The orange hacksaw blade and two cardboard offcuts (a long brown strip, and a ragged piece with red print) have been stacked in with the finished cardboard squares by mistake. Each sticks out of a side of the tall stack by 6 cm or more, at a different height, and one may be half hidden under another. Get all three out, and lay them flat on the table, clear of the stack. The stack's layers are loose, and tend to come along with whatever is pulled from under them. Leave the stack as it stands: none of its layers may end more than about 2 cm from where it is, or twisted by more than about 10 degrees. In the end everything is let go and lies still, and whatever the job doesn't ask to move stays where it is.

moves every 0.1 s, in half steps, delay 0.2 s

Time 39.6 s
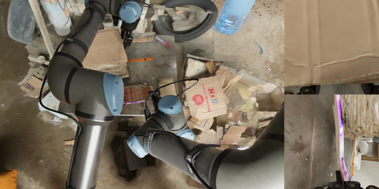C560 R510716373464542583483409539005 L475708441468595493478500598066

R496508499500500500514
R498508499500500500513
R501508498495500497530
R503508495488500495520
R503506495484500494533
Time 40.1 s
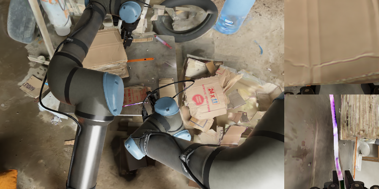C560 R508718373464542583483409539016 L475708441468595493478500598066

R503506495484500494521
R502504493483500492534
R502506491481500493522
R507504486484500494528
R509506481486500495516
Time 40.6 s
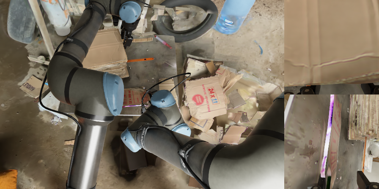C560 R508720372466554577478416549058 L475708441468595493478500598066

R512502474493500496511
R511500472
R514498469
R514498469
R513498470
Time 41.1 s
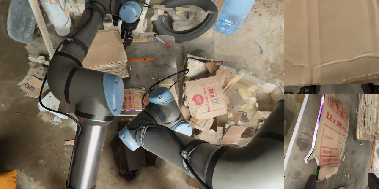C560 R511720367468561573475420555080 L475708441468595493478500598066

R519458478503496503496
R527420484505494505500
R550392507513486509482
R562398523518480512486
R576400535521474515473
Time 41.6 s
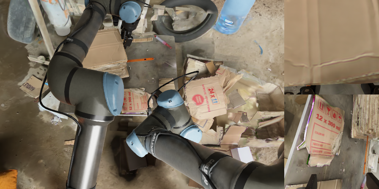C560 R515711362464558573476419553076 L475708441468595493478500598066

R571400535521474515486
R574396536521474515474
R572396537521476517486
R548434524513484511487
R520474511505494505500
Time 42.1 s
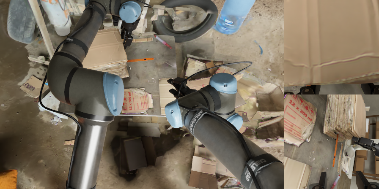C560 R531688369445541572477409535042 L475708441468595493478500598066

hold
hold
hold
hold
R499498502504498499500
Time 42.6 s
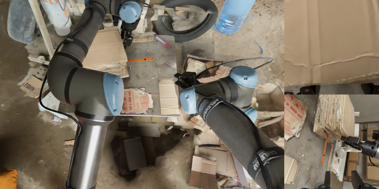C560 R535682371440536571479407530035 L475708441468595493478500598066

R490494509512492497500
R480488520524484496500
R471482531535476493500
R467474538547470489500
R465470538558466484500
R468470536570464481500
R471472533577464479500
